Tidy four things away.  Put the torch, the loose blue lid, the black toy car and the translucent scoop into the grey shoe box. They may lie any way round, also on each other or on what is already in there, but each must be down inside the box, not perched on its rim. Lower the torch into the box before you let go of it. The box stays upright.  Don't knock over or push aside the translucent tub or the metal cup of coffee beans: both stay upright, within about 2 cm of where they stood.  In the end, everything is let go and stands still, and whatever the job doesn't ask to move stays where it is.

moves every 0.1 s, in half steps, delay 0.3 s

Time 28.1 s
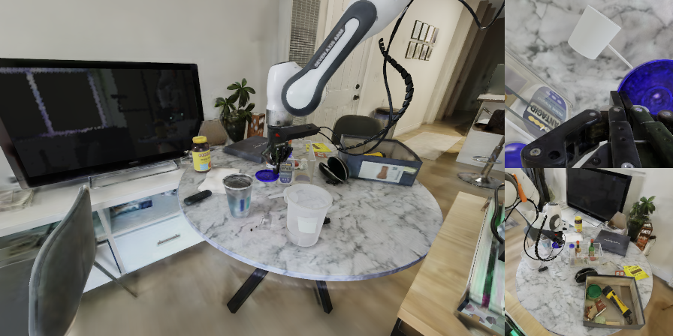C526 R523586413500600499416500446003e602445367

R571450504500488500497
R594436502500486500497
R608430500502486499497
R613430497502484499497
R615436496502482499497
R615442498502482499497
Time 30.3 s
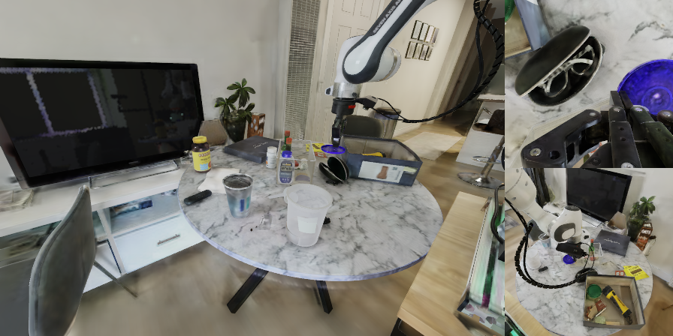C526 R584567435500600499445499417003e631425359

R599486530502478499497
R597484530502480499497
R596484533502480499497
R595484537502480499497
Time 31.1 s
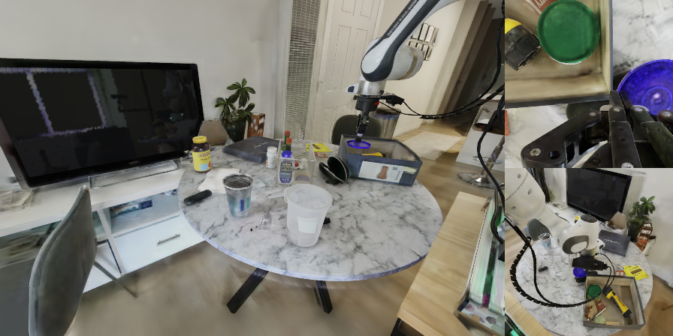C526 R612566447500600500463500407003e638425361

R592502536498480499497
R592504536498480499497
R594504533496482499497
R596506533496482499497
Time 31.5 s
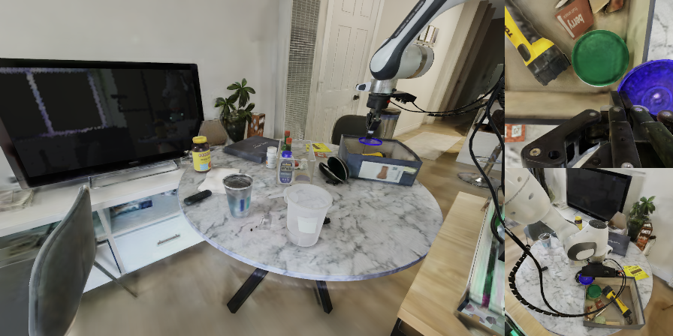C526 R625565453500600501471501404003e642426362

R596510528496484499497
R597516524496486501497
R587536516496488501497
R577554511496490501497e517530541
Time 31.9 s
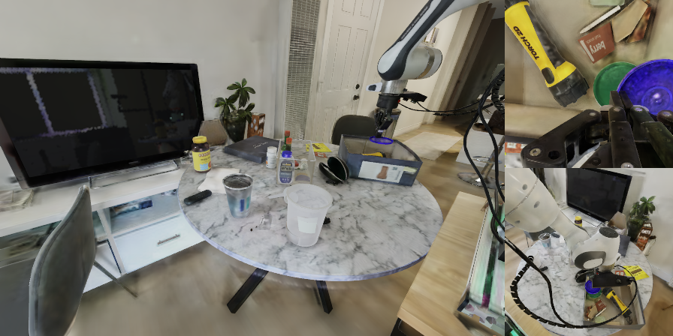C526 R639566459500600501480501402003e646427366

R558574507498492501497e513538550
R542588512500494500497
R528598511
R520602511
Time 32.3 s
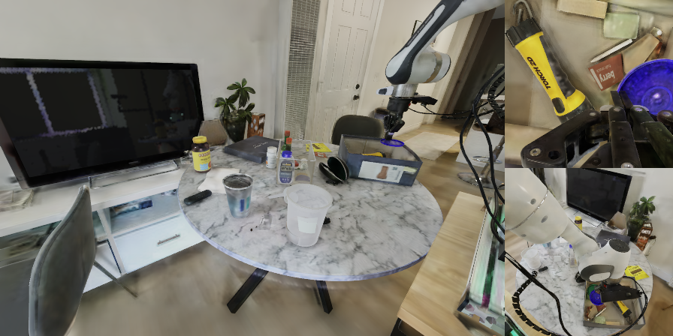C526 R652570461500600500485500401003e650431370

R513572511
R511566511
R509556512
R509554510
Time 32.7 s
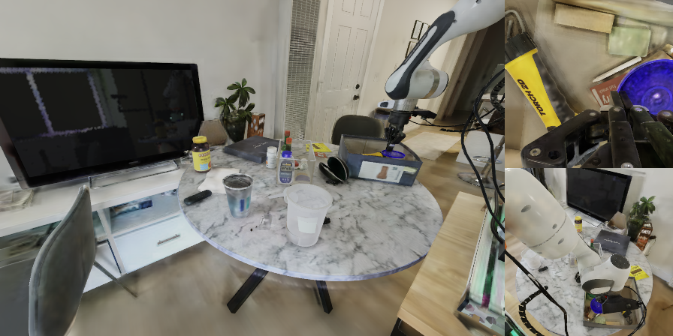C526 R656584461499600499486499401003e652437378

R508540508
R508536508
R508530508
R508528506
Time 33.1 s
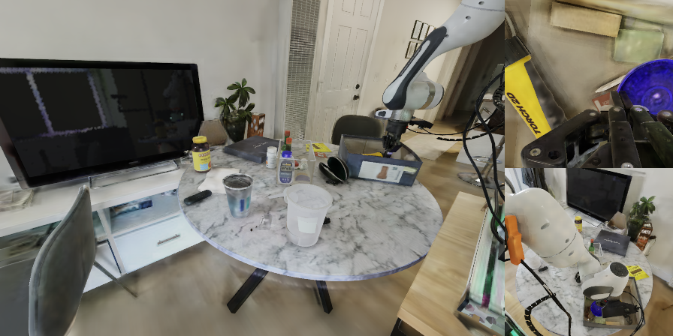C526 R656593461499600499486499401003e653442383

R510526506
R509524504
R510522506
R510520506
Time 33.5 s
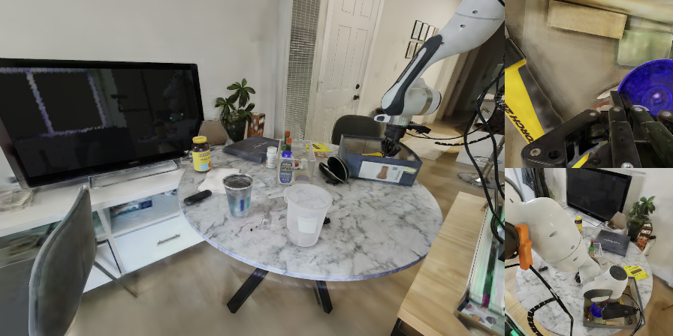C526 R656598462498600499486499401003e653446386

R508516506
R507510504
R507506504501496496497
R509504504501496496514
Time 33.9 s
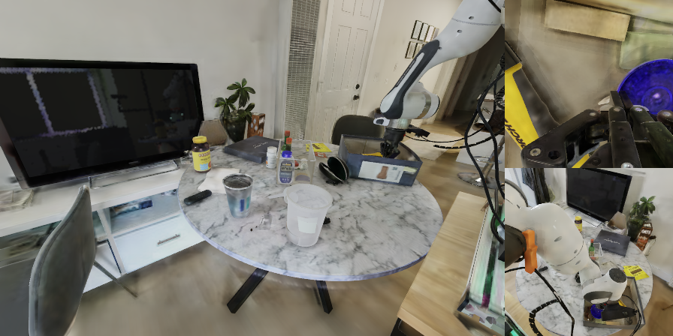C526 R656601462498600499486499401003e653448387

R509504504501496496514
R509502502501496498514
R509502502
R509500502
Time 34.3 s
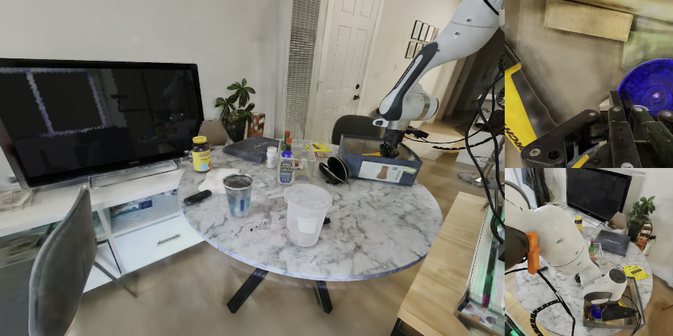C526 R656602462498600499486499401009e653449388

R509500502
R509500502
R506500500
hold
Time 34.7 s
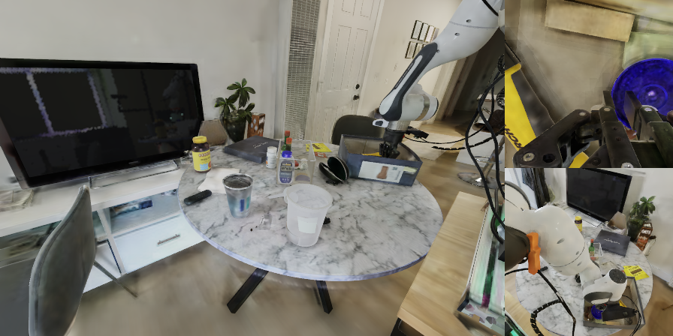C526 R657602462499600499487499401018e653449388

hold
hold
hold
hold
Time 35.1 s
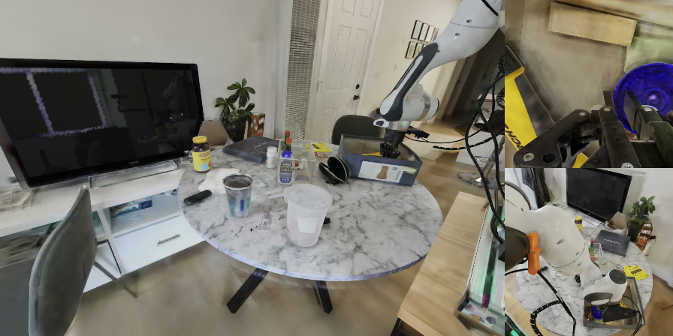C526 R658602462499600500488499401018e653449388

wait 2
R499474498
R499450498499502498500
R492418494499508496500
R486392485498514494500
R462374458494522493500
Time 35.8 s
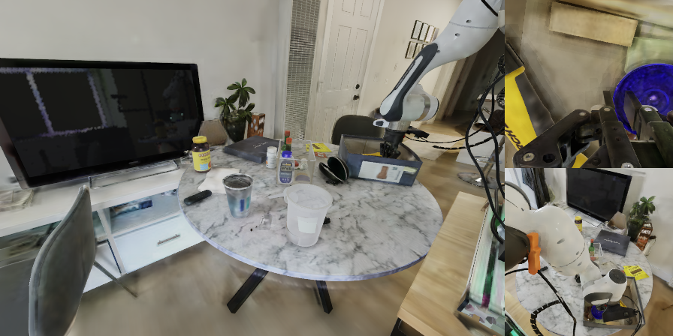C526 R658602463500600500488500401018e653448388

R441364435492528492500
R429380419490530492500
R428400414490530492500
R429422411492528492500
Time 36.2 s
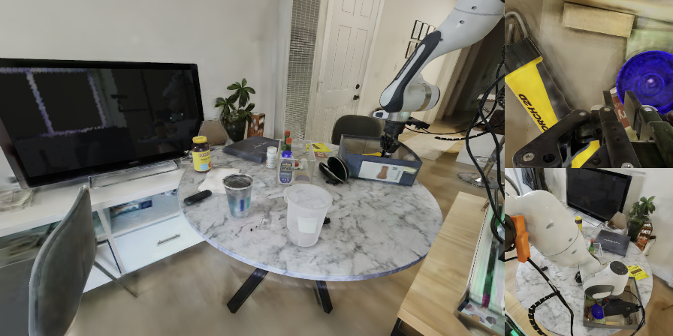C526 R655591464502600501483501401018e650442383

R435438410492528492500
R435450412492528492500
R433454412490528492500
R432456415490528492500
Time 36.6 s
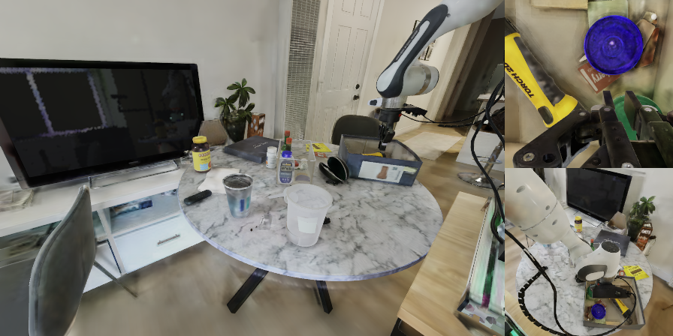C526 R644579456505600498471500404018e643433373

R432458417492528492500
R432460417492528492500
R432464417491528490500
R430466417491530490500
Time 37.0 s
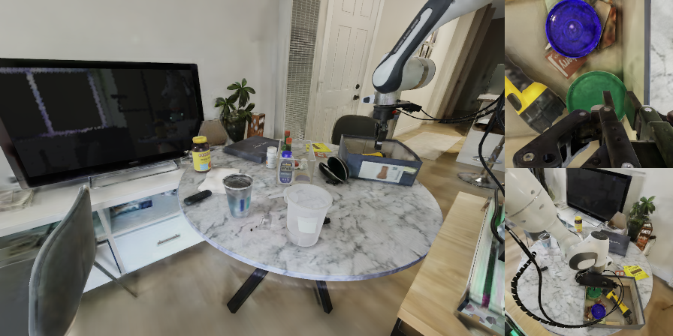C526 R632575447508600494460498408018e639428366

R429468418492530492500
R429472418490530492500
R429474418490530492500
R429476419490530492540
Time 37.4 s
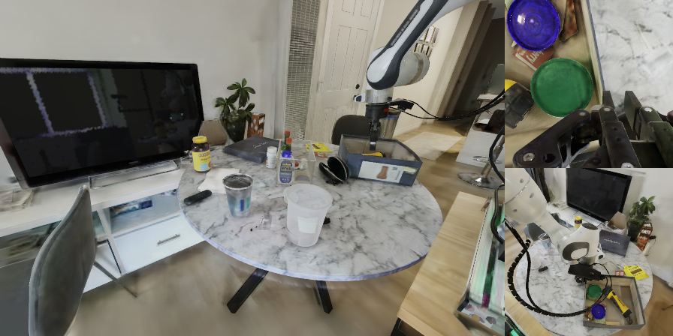C526 R621572438510599490449497414018e635426361

R425478419490530494540
R425480419488532495540
R422482417488532495530
R422484417488532495521
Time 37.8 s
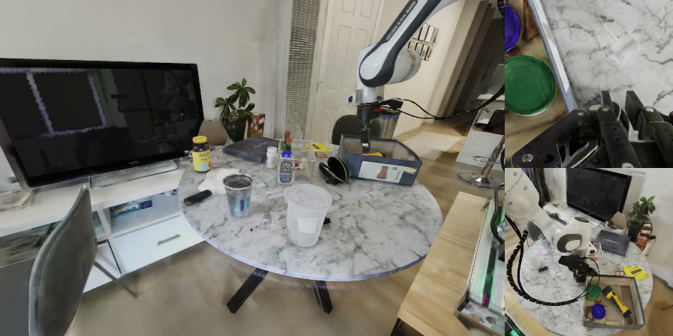C526 R610571429513598486439497421025e632424358

R422484417489532497511
R421486420487532497500
R423490419487532497500
R423494421486532495500
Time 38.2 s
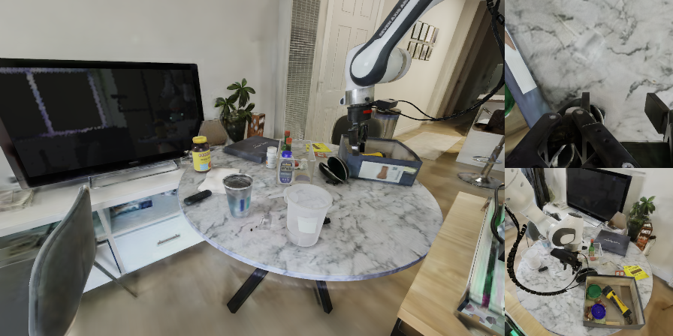C526 R598571420513597481429496429059e629424356

R421498422486530495500
R419504422486530495500
R418510424485530498500
R418516426485530498500
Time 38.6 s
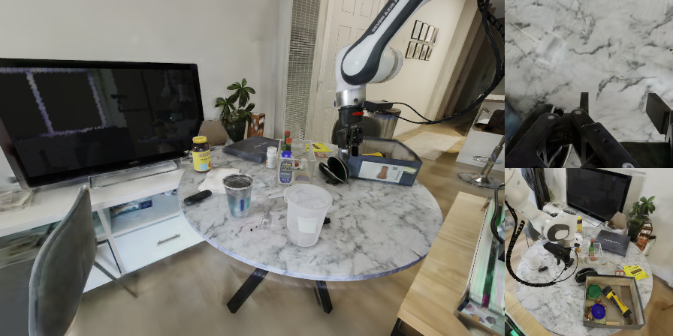C526 R587571410512597476421495439060e627424355

R418520431485530498500
R417528435485528498500
R415532438487528497500
R416542441487528497500
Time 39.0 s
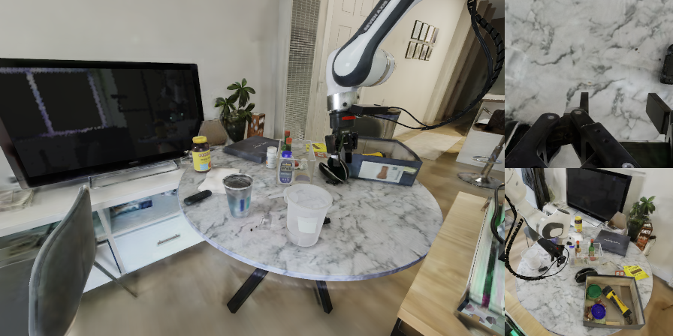C526 R576573400510595472414493449060e623425355

R417550443487530499500
R438538461490524501500
R448544466490522501500e463532526
R454542475490522501500e465532526
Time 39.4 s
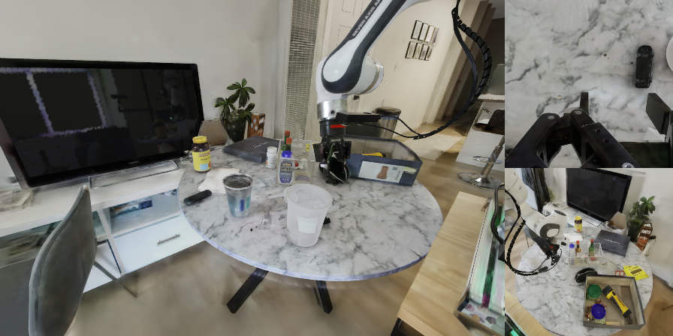C526 R566578392508594466409493459060e619428358

R456542476490522501500
R464532483492518500500
R472530487494516500500
R479528491494514500500
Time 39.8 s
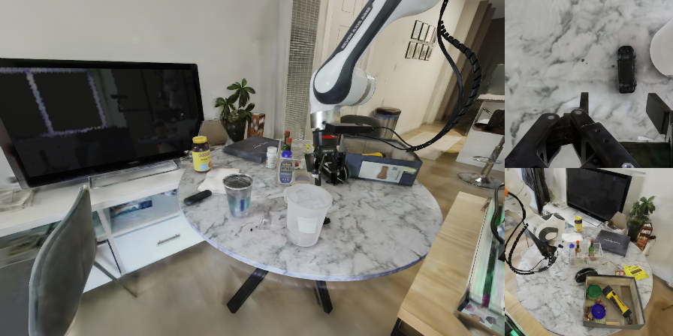C526 R560585387505593463406492467060e614432361

R481526492494514500500
R481522492494514500500
R481520492494512500500
R481518492494512500500
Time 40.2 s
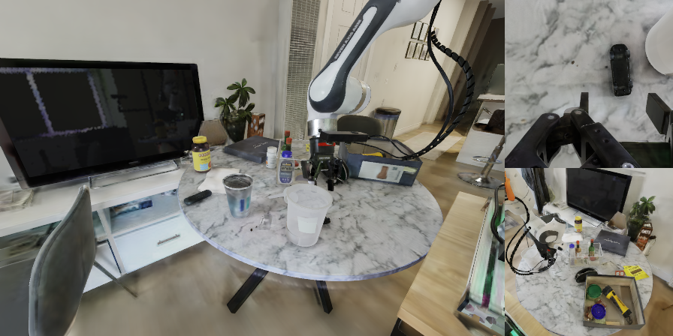C526 R558590386503592461405491472060e611436364

R481518492494512500500
R481518492496512501500
R481512492496510501500
R483506492496510501500
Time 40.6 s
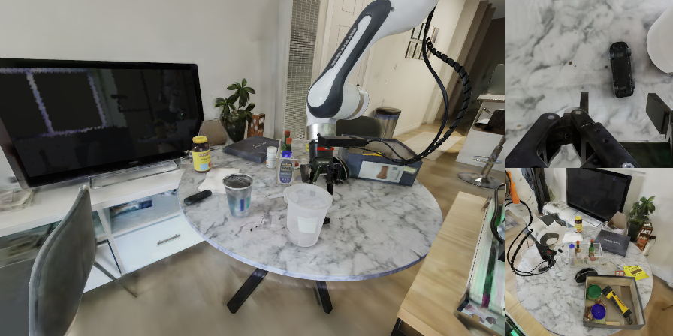C526 R557594385502592460404491474060e610438366

R483500492496508501500
R484496494496508501500
R484494494496508501500
R486494493496508501500
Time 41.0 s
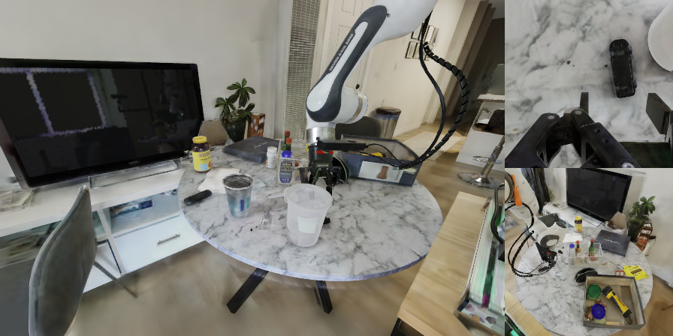C526 R557596385502591460403491476060e609440368

R488496493496506499500
R492496492
R496498493
R498498494
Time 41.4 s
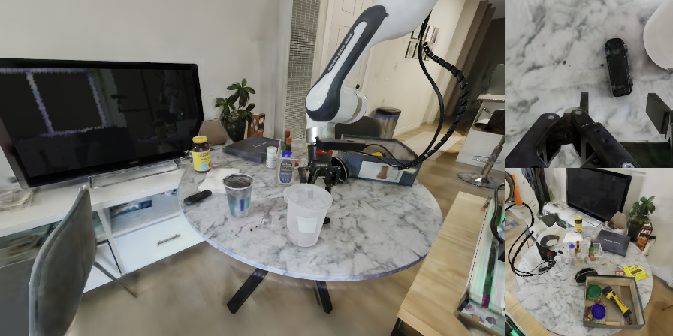C526 R556596385500591459403490478060e609440368

R501498496
hold
hold
hold
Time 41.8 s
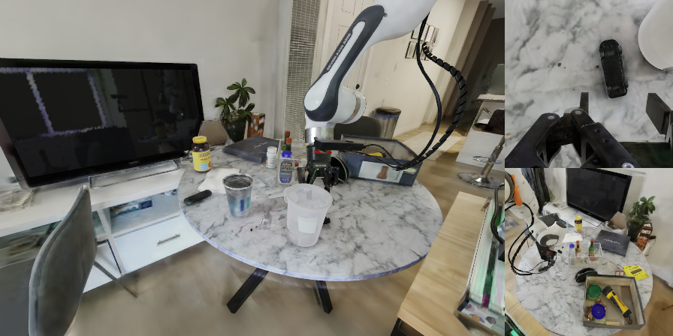C526 R555596384500591458403491480060e608440367

hold
hold
hold
hold
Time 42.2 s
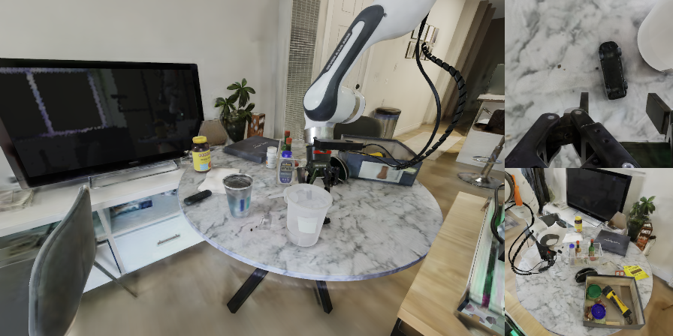C526 R555595384500591458403491479060e608440368

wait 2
R498514492500488500500
R493528481500480500500
R491530482501478502500
R493538481502482501500
R496538486502486501500
R500538492505488503500
R499536496505490503500
R497532497505490503500
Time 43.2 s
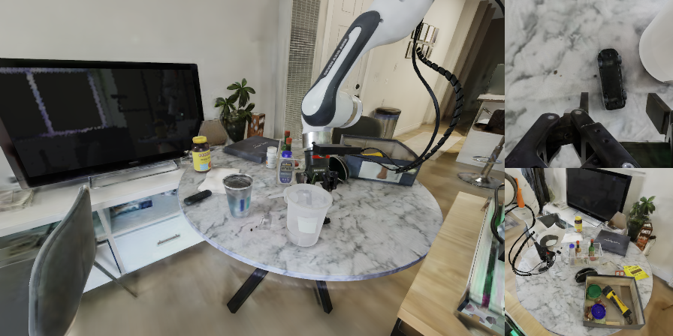C526 R554599380503590456404491475060e606442368

R497528497505490503500
R496528499507490504500
R496526499507490504500
R496522501507492504500
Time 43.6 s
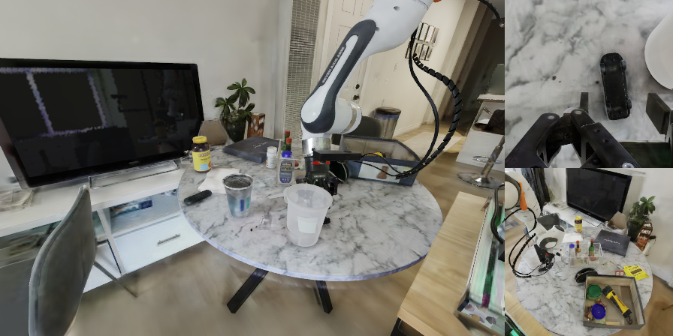C526 R554603378504589455404492474060e604445370

R497516503507492504500
R497512505505492505460
R497512505505492505460
R497510505505492505460
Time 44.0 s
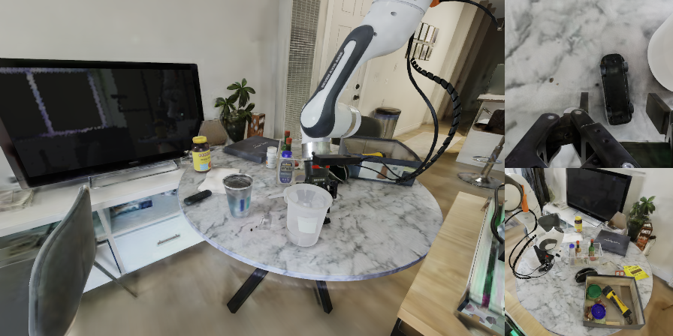C526 R554605377504590456404492474060e603447371

R497510505505492505460
R497508505505492505463
R497508505505492505469
R497508505505492505469
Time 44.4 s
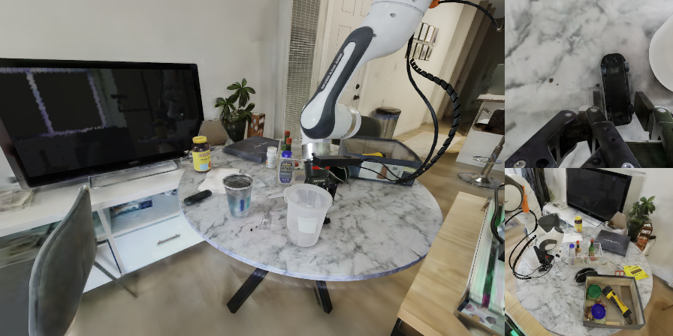C526 R554606377504590456404492474034e603447371

R498508507505494503469
R500508506505496503490
R500508506504496501490
R502508506
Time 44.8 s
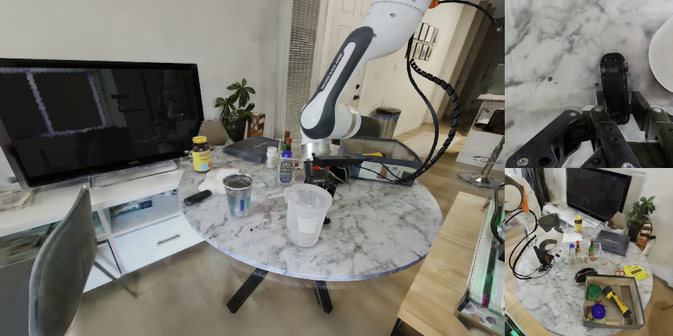C526 R554606377504590456404491472031e603447371

R502508506
R501508504
R501508504
R501508504
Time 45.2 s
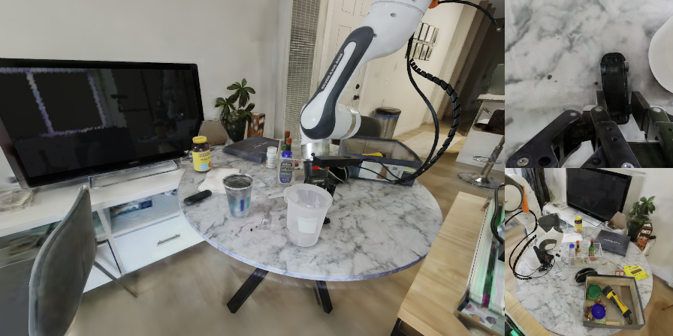C526 R554606378504590457405491471031e603447371

R511466511504498501490
R522424521504494501490
R542408534504490499490
R565398543501488498490
R586404545499486496490
R597416545498484494490
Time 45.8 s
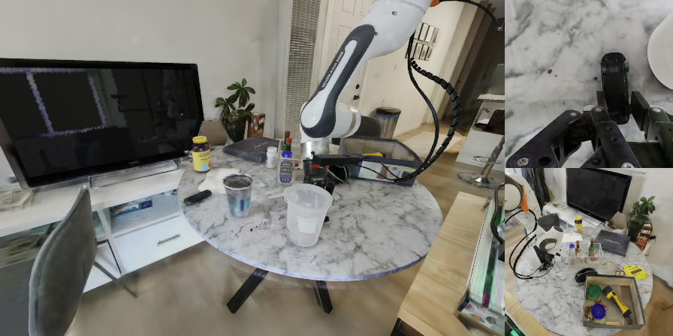C526 R553604380504591458405490469030e604445370

R599430544497482495490
R598438540497482495490
R594442541497482495490
R594442541497482495490
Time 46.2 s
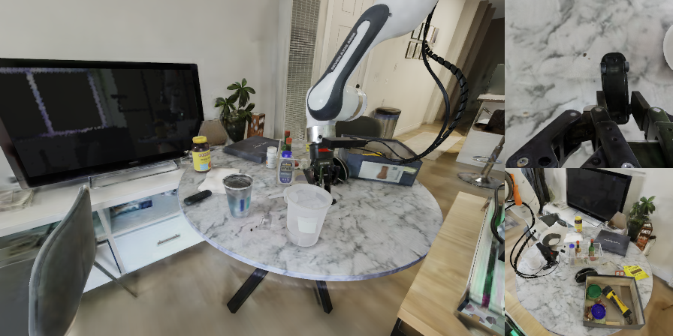C526 R562594389507592461408491463030e610439367

R592442542497480495490
R592440542497480495490
R590440542497480495490
R588440545497480495490
